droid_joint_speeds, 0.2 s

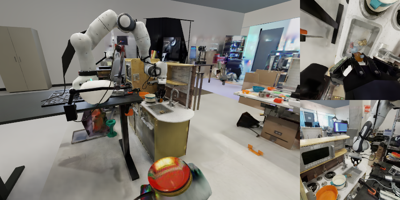R joints -16 53 4 -109 -7 160 61, 568 -114 172, -3 2 -100, 93 37 -2, 34. Camera 62 -1099 567, 36 87 -34, 93 -38 0

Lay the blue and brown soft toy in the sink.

[0.02, 0.41, -0.04, 0.31, 0.01, 0.11, -0.01, 1.00]
